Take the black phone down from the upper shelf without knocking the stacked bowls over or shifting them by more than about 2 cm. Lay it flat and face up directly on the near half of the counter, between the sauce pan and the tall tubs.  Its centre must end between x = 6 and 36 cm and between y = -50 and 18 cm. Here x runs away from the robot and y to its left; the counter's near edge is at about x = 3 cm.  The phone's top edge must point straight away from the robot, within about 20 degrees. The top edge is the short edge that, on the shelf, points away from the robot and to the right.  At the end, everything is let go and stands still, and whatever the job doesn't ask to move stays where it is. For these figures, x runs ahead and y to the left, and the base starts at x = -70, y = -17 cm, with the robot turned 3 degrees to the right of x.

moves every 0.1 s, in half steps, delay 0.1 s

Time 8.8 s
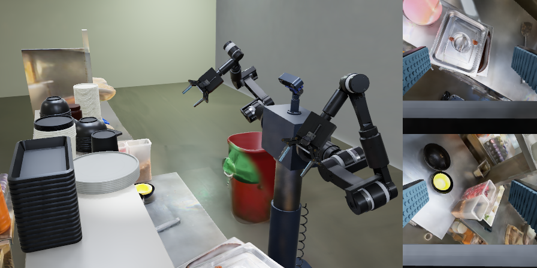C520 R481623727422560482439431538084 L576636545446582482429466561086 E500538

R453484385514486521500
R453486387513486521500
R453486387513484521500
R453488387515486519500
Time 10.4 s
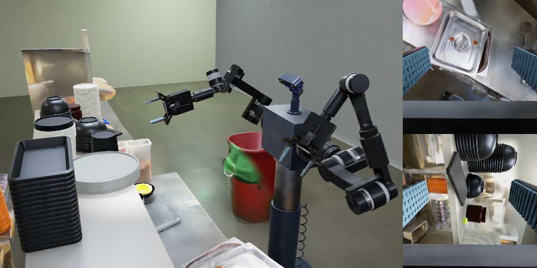C520 R440615644409521464480402493084 L576636545446582482429466561086 E500538

R495502490
hold
hold
hold
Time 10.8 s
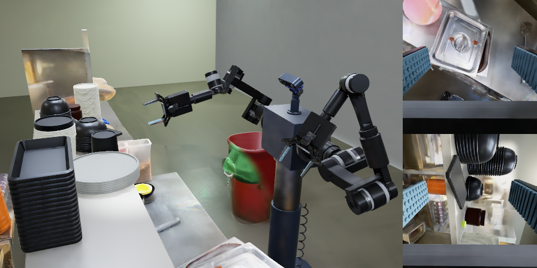C520 R439615643409521464481402492084 L576636545446582482429466561086 E500538

R498506501
R496514501499500502500
R488530498496498505492
R480542496496498507492
R464554493496498513481
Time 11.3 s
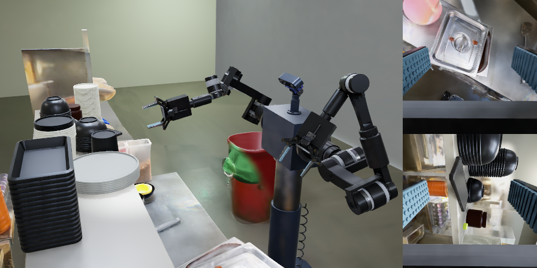C520 R437621642409517462484401494077 L576636545446582482429466561086 E500538

R452560487495498517487
R439554481495498517479
R430540475495498517488
R433528471497498511482
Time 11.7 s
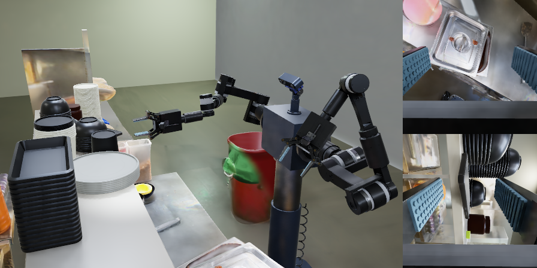C520 R424630639408502461498400499049 L576636545446582482429466561086 E500538

R440516471498498506491
R451508477499498502488
R462502480500500500494
R475500486
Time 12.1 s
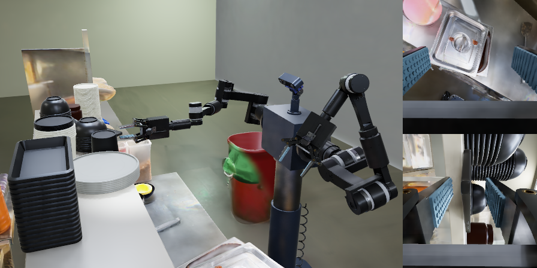C520 R412632634408500460501400500034 L576636545446582482429466561086 E500538

R487500488
R494500494
hold
hold
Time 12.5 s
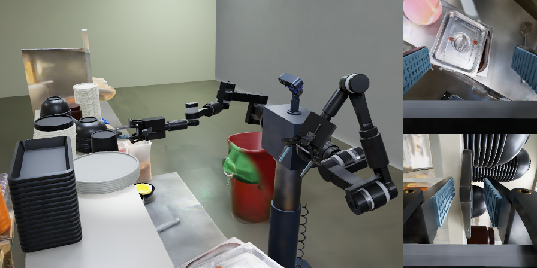C520 R411632633408500460500400500034 L576636545446582482429466561086 E500538

hold
R500502500500500500466
R500500500500500500466
R500500500500500500478
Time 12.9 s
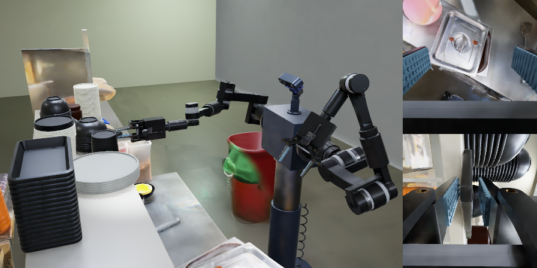C520 R411633632408500460500400500011 L576636545446582482429466561086 E500538

R501500498500500500489
R500500500500500500489
R500500500500500500489
hold
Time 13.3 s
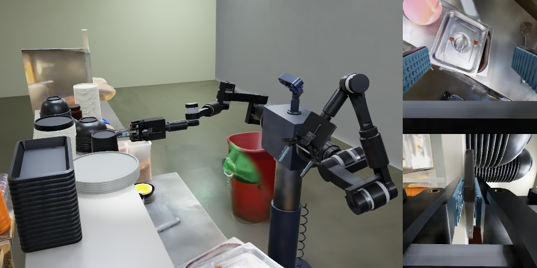C520 R411633632408500460500400500011 L576636545446582482429466561086 E500538

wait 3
R504492501
R508482502
R527482508
R546484514
R564488522
